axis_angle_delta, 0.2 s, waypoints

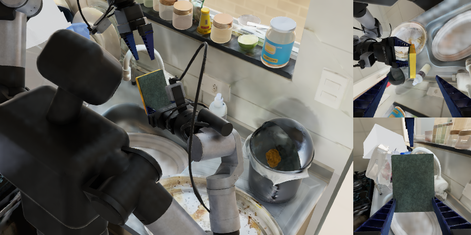R 301 -51 432, 33 92 -20, 94 -34 -4, 72. L 329 22 544, -21 -49 -85, 27 80 -53, 103. Camera -408 -661 1285, 57 43 -70, 61 -79 0

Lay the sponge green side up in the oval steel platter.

right position: 0.0 0.0 0.0; gripper: 6.2
left position: 0.2 0.2 0.5; rotation: -0.78 -0.06 -0.62 0.2; gripper: 10.3
